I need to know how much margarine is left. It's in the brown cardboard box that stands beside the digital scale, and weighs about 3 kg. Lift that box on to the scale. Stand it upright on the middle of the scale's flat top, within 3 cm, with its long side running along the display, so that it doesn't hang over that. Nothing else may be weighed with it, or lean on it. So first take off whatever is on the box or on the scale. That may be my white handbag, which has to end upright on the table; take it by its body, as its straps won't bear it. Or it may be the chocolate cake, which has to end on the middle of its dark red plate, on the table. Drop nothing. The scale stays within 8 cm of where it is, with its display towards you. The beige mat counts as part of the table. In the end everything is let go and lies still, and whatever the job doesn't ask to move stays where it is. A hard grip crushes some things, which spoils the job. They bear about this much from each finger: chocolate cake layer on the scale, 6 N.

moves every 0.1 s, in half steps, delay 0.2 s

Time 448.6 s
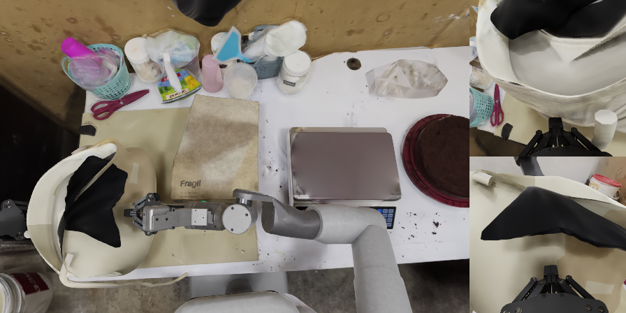C572 R441665273403522507502477597000e580681266 L397671277563561548530538413000e390617174

R474510472498494504500 L517514493504508496500e498490506
R474510472498496504500 L518514495504508496500e499490508
R474510470500496504500 L517514493504508496500
R476510470500494504500 L518514495504508494500
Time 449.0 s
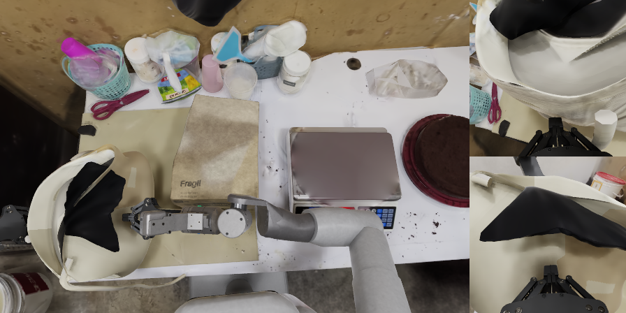C572 R438670271403522506501477597000e579682264 L394676275562562549529539413000e390617174

R476508470498494504500 L518516495504508496500
R476506472498496506500 L520516496504508496500
R474506472498496506500 L520516496504508496500
R474508472498494504500 L518518497504508496500
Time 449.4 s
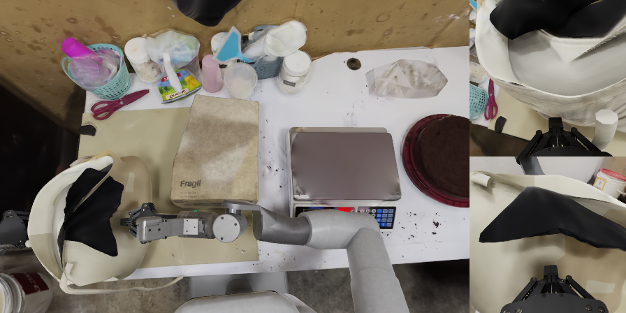C572 R436675269403522506501477597000e577684263 L392680273562562549529540413000e390616175

R474506472500494504500 L518518495504508496500e495494512
R474506472500496506500 L520518494504508494500e495492514
R474506470498496506500 L520520494504508494500
R476506470498494504500 L520516498504506494500
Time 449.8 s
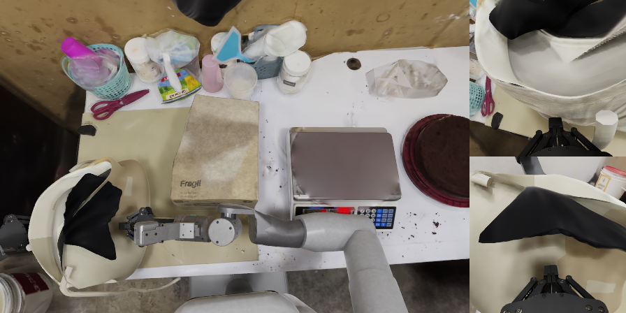C572 R433680267403522506501477597000e576685262 L389685271561562549529540413000e390616176

R476502472500494506500 L520516498504508496500
R474502472500496506500 L520518496504508496500
R474504472498496506500 L520520494504508496500
R474504470498496506500 L518518495504508496500
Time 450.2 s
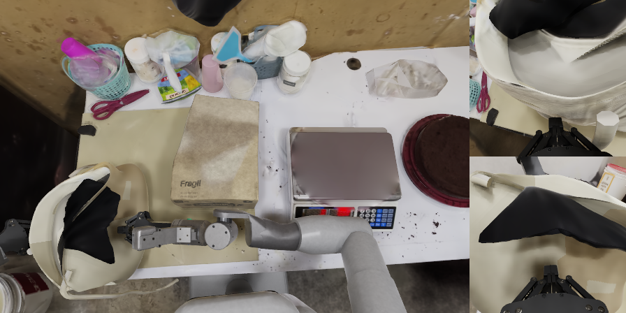C572 R431685265403523505500477597000e574687261 L387690270561562549529540413000e389616177

R474502472498496506500 L520518496504508496500
R474502472498496506500 L520520498504508496500
R474500472500496506500 L520518496504510494500
R474500472500494506500e478502502 L520518496506510494500
